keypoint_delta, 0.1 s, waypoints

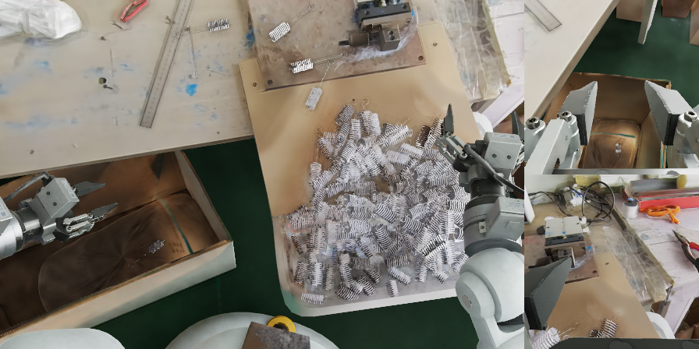R 344 917 348, 11 27 95, 99 0 -12, 98. L -269 1043 235, 63 65 44, 57 0 -82, 43. Camera 1090, 0 97 25, 100 0 0

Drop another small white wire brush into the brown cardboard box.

L525476570502504483504504495
